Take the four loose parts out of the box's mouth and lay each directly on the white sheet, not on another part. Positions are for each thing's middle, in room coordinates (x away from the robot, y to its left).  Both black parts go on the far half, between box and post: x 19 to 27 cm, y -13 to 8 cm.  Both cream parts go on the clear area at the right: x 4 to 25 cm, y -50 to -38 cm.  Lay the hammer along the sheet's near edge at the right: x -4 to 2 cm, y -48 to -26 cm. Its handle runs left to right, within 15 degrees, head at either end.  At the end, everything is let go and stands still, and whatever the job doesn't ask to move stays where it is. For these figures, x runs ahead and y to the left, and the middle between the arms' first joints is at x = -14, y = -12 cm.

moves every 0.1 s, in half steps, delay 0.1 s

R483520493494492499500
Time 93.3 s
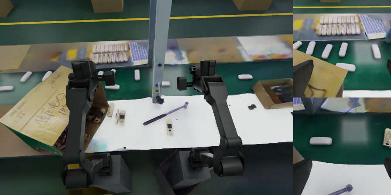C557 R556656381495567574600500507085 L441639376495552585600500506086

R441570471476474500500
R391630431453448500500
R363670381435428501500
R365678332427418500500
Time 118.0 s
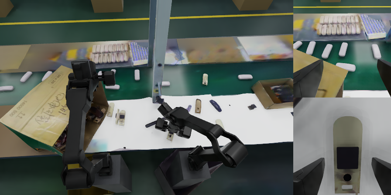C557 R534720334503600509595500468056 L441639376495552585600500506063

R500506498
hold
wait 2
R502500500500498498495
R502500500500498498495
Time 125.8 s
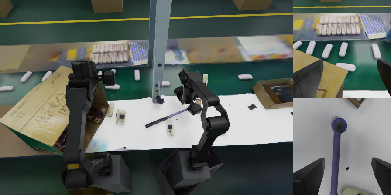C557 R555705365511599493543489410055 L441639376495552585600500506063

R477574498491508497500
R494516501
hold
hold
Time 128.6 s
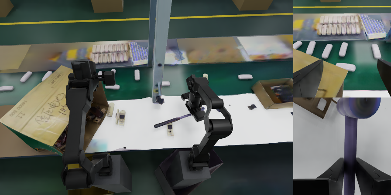C557 R570708350509598484526482405011 L441639376495552585600500506063

R578534374496524503490
R554536384496522503490
R531532406496518503490
R515520441498510500490
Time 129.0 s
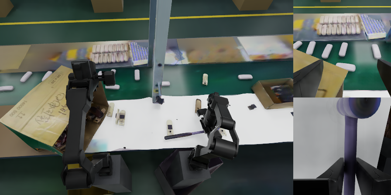C557 R581713330505598481513481403011 L441639376495552585600500506063

R504508475
R501502494
hold
hold
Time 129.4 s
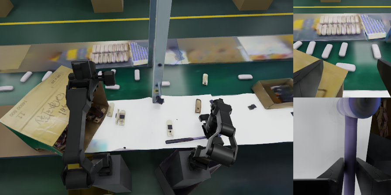C557 R582715324504598481511481402011 L441639376495552585600500506063

hold
R504506499502502498490
R514516500505506493490
R520518499507508491490
R512510500503504495490
R502502500
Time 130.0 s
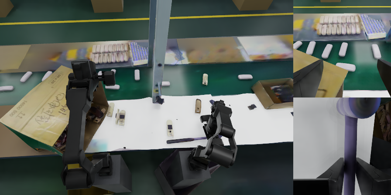C557 R584717325508598484507484402011 L441639376495552585600500506063

hold
R500500500
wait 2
R500500500500500500522
R500498500500500500522
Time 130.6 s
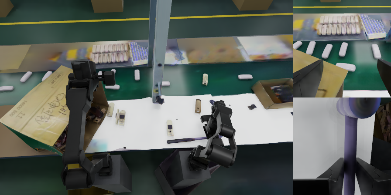C557 R585717325508598484507484402011 L441639376495552585600500506063

R500490500500500500520
R500482502
R498476502
R498474500
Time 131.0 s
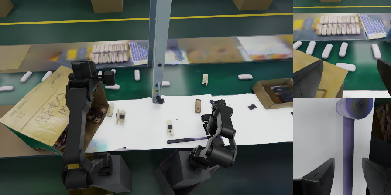C557 R585715325508598484507484402032 L441639376495552585600500506063

R498474498
R500474500
R500486500
R500496500
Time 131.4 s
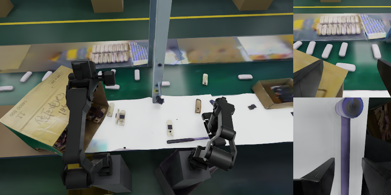C557 R584710325508598484507483402032 L441639376495552585600500506063

hold
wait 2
R509482527515494495500
R533418592556480481500
R555316651598460457500
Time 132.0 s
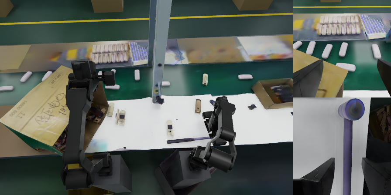C557 R587704332513599499511497401032 L441639376495552585600500506063

R554208653624446431500
R528294583579466450500
R501270530572470446500
R481234493578472434500
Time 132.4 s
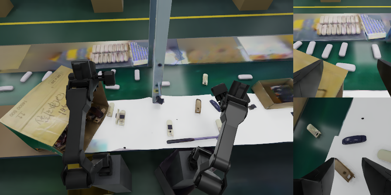C557 R594662353535571561544546422032 L441639376495552585600500506063

R473258474569476438500
R483396481530490471500
R497478492507500495500
hold
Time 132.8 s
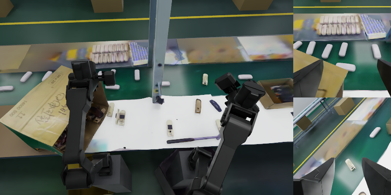C557 R591628350542533585567552447032 L441639376495552585600500506063

hold
hold
hold
L515512495498502498500
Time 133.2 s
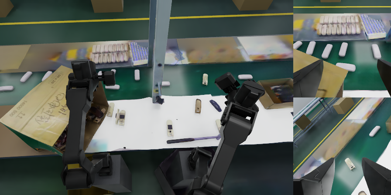C557 R591629351542534584566552446032 L441639376495552585600500506063

L549544480492504491500
L589580459487508484500
L605606438485510480500
L602612428483510483500
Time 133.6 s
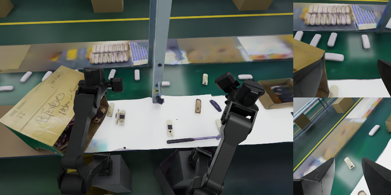C557 R591629351542535584566552446032 L455653368504558581600492501063

L580598432486508486500
L549564453491506493500
L519528479
L503504495
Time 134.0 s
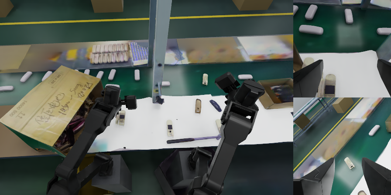C557 R591629351542535584566552446032 L467667358511564576599486498063

hold
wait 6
L482524511496488499500
L438582530484460501500
L380650536470428503500
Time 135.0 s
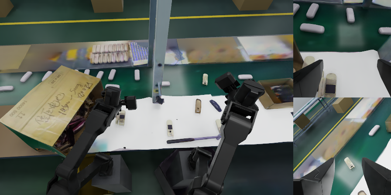C557 R591629351542535584566552446032 L462672361503567575599486509063

L348684513466412504500
L351668480470418505500
L398614470480444503500
L457548483490476502500
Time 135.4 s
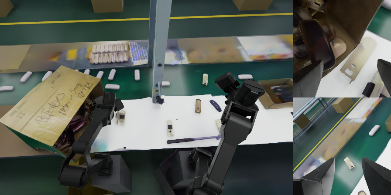C557 R591629351542535584566552446032 L435704359465579551580496560063

L491510497
hold
hold
hold
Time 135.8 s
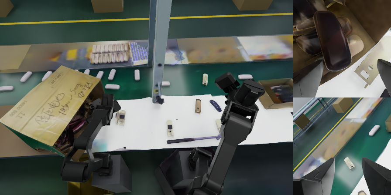C557 R591629351542535584566552446032 L434705359464579549578497562063

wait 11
L490510502497490496500
L471532507492466487500
L453550512489446480500
L459546509491452481500
L481524505496478490500
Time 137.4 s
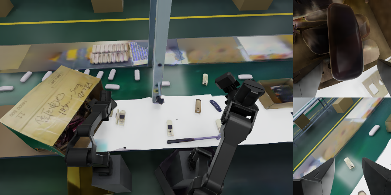C557 R591629351542535584566552446032 L427712360461586533557495582063

L496506501
hold
hold
hold
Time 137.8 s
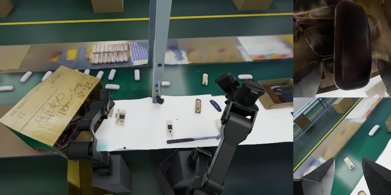C557 R591629351542535584566552446032 L426713361461586532556495583063

L500500500500498500494
L500500500500498500494
L500498502500500500488
L500500500498500500488
L500500500500500500488
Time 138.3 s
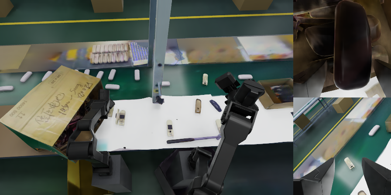C557 R591629351542535584566552446032 L426713361461587532556495583041

L502500500500500500488
L500500500500500500494
L500500500500500500488
L529476501500516502488
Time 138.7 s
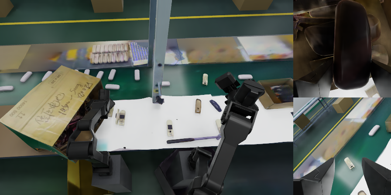C557 R591629351542535584566552446032 L427713361461587532556495583038

L589426489501550504494
L635390470501578506488
L613406459501568506494
L553456475501532504494
